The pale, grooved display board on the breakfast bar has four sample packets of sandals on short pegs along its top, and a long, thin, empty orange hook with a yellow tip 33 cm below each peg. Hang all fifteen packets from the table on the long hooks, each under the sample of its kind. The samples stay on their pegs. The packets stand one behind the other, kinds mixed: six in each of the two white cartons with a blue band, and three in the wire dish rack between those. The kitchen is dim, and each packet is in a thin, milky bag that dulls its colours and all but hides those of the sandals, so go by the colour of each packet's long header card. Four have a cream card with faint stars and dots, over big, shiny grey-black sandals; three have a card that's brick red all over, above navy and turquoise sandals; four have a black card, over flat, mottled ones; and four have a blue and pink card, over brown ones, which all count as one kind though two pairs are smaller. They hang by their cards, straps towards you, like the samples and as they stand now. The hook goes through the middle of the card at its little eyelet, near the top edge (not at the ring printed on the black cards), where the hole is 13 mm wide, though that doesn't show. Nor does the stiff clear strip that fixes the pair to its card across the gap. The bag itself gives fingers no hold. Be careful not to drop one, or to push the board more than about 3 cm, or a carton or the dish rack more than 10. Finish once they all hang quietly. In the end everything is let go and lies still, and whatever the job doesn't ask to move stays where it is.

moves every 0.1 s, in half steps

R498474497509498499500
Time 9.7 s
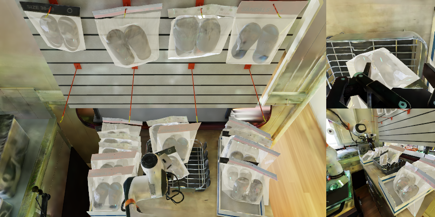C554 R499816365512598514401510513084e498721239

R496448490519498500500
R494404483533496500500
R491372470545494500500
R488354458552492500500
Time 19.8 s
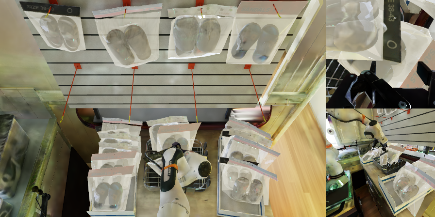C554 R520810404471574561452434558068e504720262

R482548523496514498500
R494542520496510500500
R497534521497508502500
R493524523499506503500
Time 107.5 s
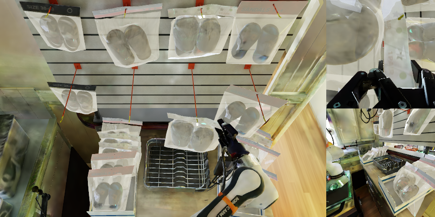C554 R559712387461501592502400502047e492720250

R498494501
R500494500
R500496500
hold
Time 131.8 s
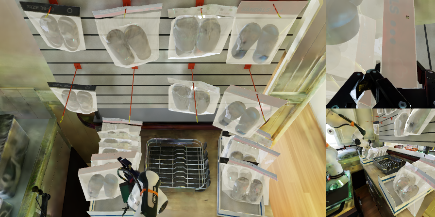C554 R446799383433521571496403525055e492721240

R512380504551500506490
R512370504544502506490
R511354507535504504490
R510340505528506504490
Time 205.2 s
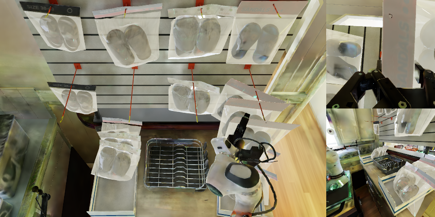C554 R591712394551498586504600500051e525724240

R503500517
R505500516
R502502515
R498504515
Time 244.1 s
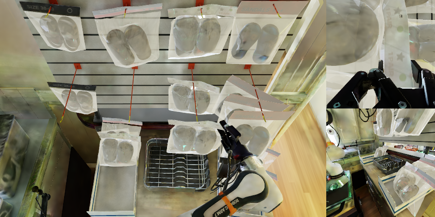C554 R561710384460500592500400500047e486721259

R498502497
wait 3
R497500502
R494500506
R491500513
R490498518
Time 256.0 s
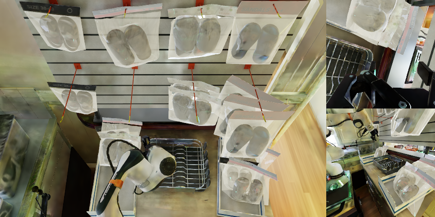C554 R479778393468573560472432568070e448741246

R439488496495492492500
R444488497495492492500
R451488497494492494500
R457488496495494496500
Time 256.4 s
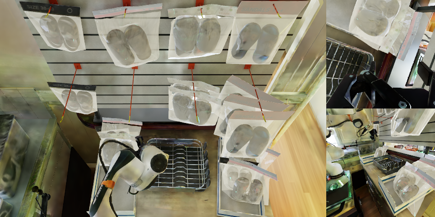C554 R473778393470576557467435569070e446743245

R461488498496494498500
R463488497498494497500
R463488497498494497500
R462488496498496497500
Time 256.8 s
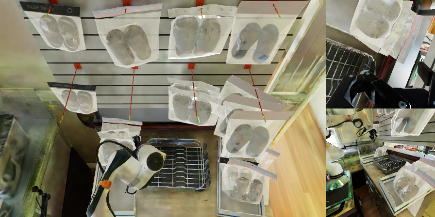C554 R470778393471577556465437569070e445743245

R466488498
R472488496
R477488498
R480486498
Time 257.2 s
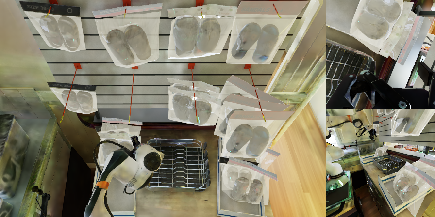C554 R469778393472578556464437569070e445744245

R482488497
R482488497
R485488498
R490490499
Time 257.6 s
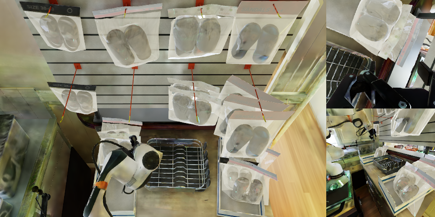C554 R467777393471578555463438569070e444744245

R494494499
hold
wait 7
R498494501502496503500e507492500
R487476506509490511500e524478492
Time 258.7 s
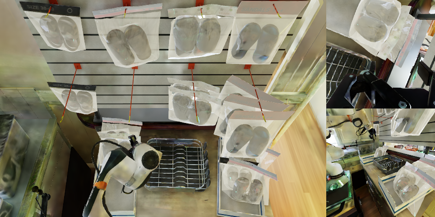C554 R466776392471578555464437569070e445744244

R475448513522482524500e549456484
R462420522536472539500e584432476
R465406534546468551500e622408476
R484416546551472563500e658392489
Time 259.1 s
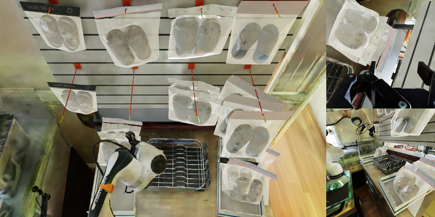C554 R462763394453562563468422554070e453738241

R508450561549480566500e683388510
R532502577540492567500e698394541
R547570591529504562500e700410575
R550640596514516553500e691430605
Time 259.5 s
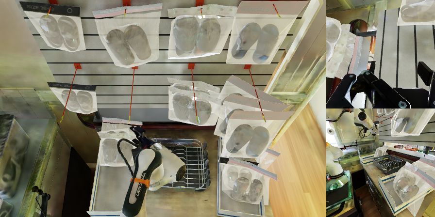C554 R466758402436528571496406533070e475725243

R545704590499524540500e668454629
R531750573485526526500e637476641
R514698548484520512500e589490609
R506702529479520504500e567502604
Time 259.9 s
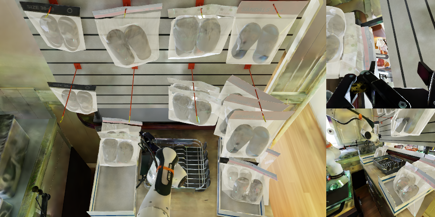C554 R472786412439521577515408536070e495720259

R501694513477520498500e548510592
R497690499477518493500e534512585
R494660490479512492500e522512569
R495610492485508491500e513510546
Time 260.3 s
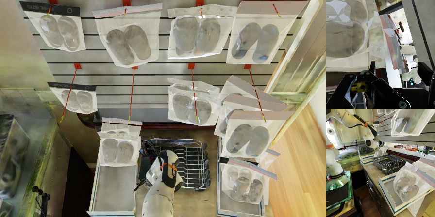C554 R472808413444527578518412544070e500721269

R499566494490506492500
R499540494493506493500
R497532495496506493500
R496530493496504493500
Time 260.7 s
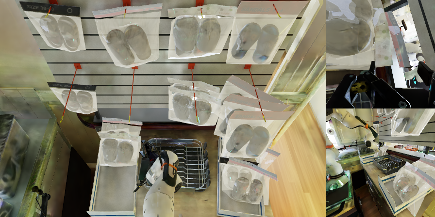C554 R472811413445528579518412545070e501722271

R496532493496504493500
R496528493496502493500
R498522497
R501516497
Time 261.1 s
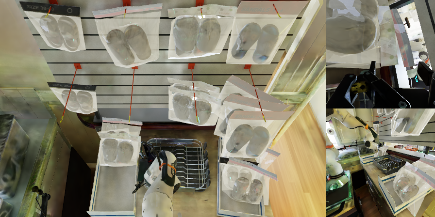C554 R471814412447532579516413546070e500722272

R502508499
hold
hold
hold
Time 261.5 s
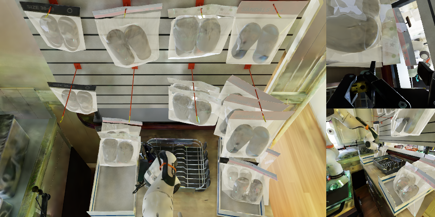C554 R472815412447532579516413546070e501722273

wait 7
R492504517
R483512534499500498500
R472526557
R466540578495500496500
R470542573
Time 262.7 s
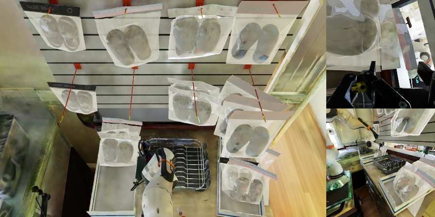C554 R468816417447533578515413546070e501724278

R469544576
R473540574
R476534564
R478530559
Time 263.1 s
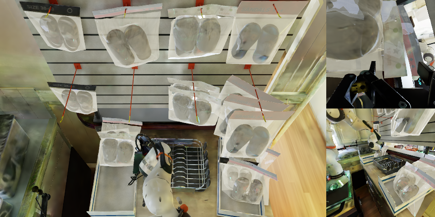C554 R464821425447534578514413547070e503727287

R480526550
R481522545
R484520538
R489518531
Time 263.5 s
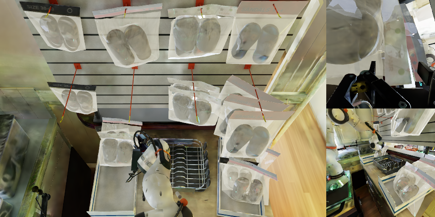C554 R461823430447534578514413547070e503730293

R492516529
R493516526
R491514527
R491516527
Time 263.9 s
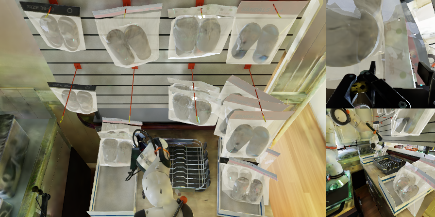C554 R459824432447534578514413547070e503732295

R493514523
R497512518
R500510514
R501508513
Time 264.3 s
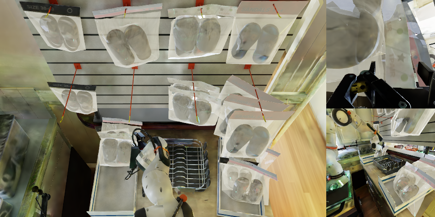C554 R459825434447534578514413547070e503733297

R501508509
R501506506
R501504502
R501500502
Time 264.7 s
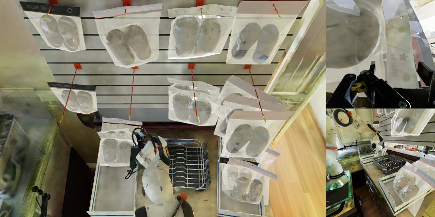C554 R459826435448534578514413548070e504734298

hold
hold
hold
hold
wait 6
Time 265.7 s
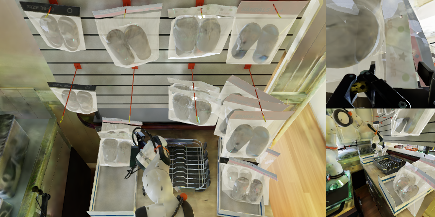C554 R459826435448534578514413548070e504734298

R501500497499498498460
R501500497499498498460
R501500497499498498460
R501500497500498500460
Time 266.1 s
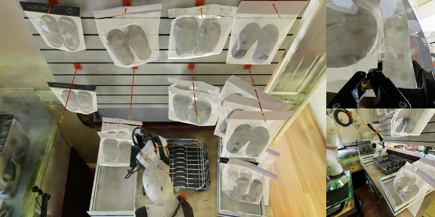C554 R459825436448534578514413547048e504734298

R497502495499498498460
R496504493499498498460
R497504495499498498460
R497504495499498498460
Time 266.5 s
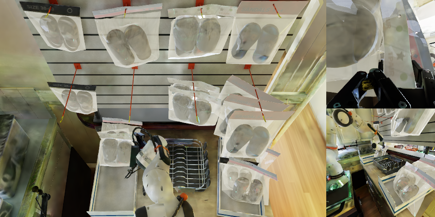C554 R459825436448534578514413547047e504734298

R499504494
R499504494
R500504496
R500504496
R501504494
R501504494
R501504494
R501504494
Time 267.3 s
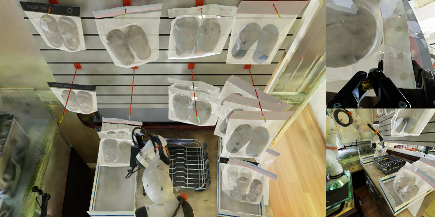C554 R459825435447534578513413547047e504734298

R501504494
R501504494
R501504494
R500504496
R500504496
R500504496
R499504498
R497504499
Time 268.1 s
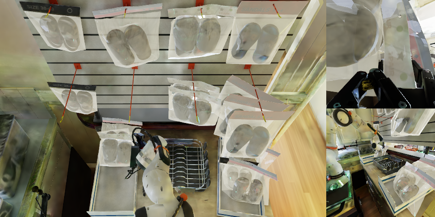C554 R459825435447535578513413548047e504733297

R497504499
R497504499
R497504499
R497504499
R497504499
R497504499
R497486499
R498470497
R498450478506498499490
R498432459513498499490
R500426436524496497490
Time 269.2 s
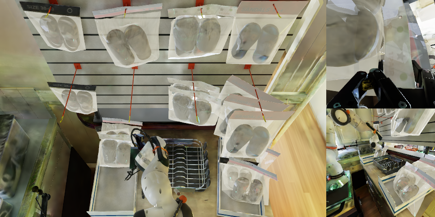C554 R459823431447536577511413548047e503731294

R501424419534494498490
R502424423539496499490
R509422424542496500490
R513418423546496497490
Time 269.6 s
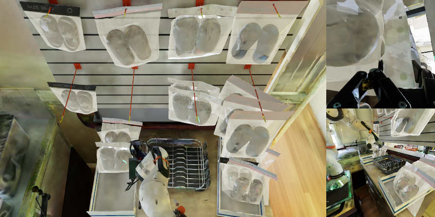C554 R457820417444529578506408539047e501726283

R516418431546498497490
R518416430548498498490
R517412428550498497490
R516412436548500498490
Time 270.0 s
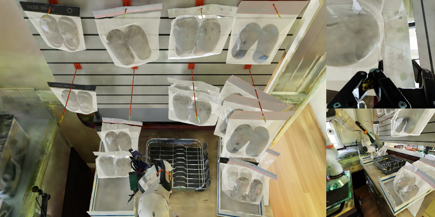C554 R457818404441519578502403525047e499722272

R517402437547500499490
R516392438545502500490
R517388447543502501490
R516358443539504502490
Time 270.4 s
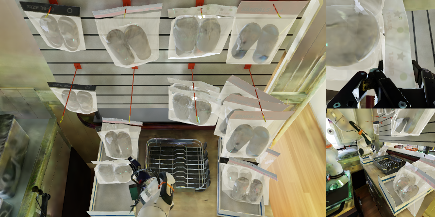C554 R457815391439513578498401515047e497720259

R516334438535504504490
R512344459531504504490
R506322464526504507490
R504352483521502508490
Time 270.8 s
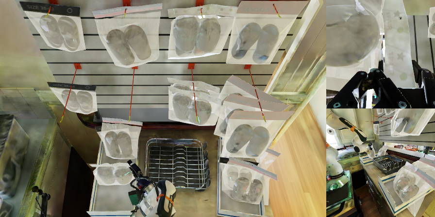C554 R458802382439508579497400508047e493721242

R501336483519502507490
R501316490516502507490
R499338498514502508490
R497316502516500507490
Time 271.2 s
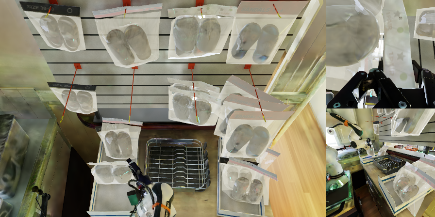C554 R459789379440507579497400507047e492724227

R495348508514500508490
R496330512514500508490
R495358515514500508490
R494334513514500508490
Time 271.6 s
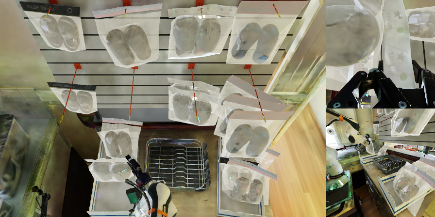C554 R460776378440507580497400506047e492728219

R494358513514500508490
R505340508513502506490
R517326504513502506490
R513346506511502507490
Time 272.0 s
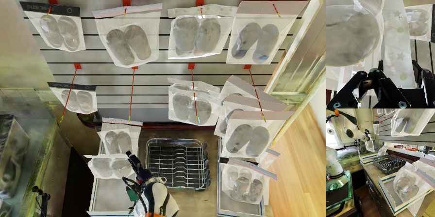C554 R462764377441507580497400506047e492730214

R529342498514504508490
R545346493511504507490
R562354490511506507490
R571360486513506506490
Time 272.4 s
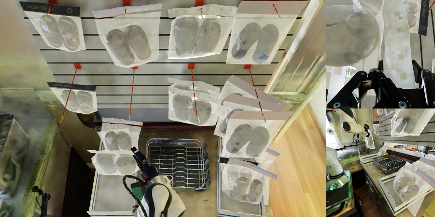C554 R470752376444506582497400506047e494733209

R572372483513506506490
R575384484513506506490
R579392486513508506490
R581396487512508504490
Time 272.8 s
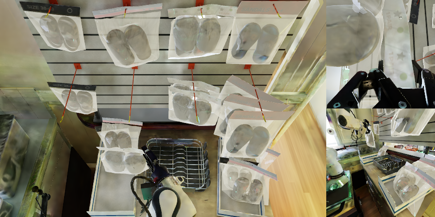C554 R483745373447505585498400505047e495736205

R561406492512506504490
R564408493512504504490
R570408494511502503490
R582406496511502503490
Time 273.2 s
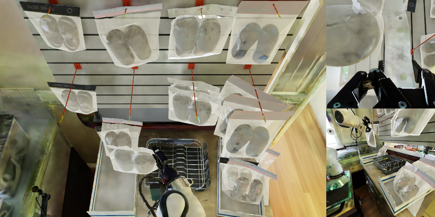C554 R494742371451506587499400506047e495737203

R564408497514500503490
R566408499514500503490
R570410503513500501490
R583410505511500503490
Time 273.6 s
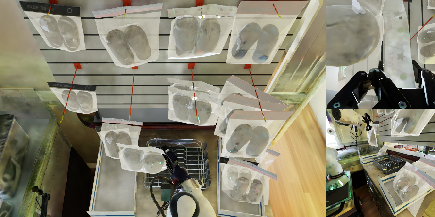C554 R505739370453505588499400505047e496737203

R571414508511500503490
R574418513511500503490
R581420516510500501490
R592420518510500501490
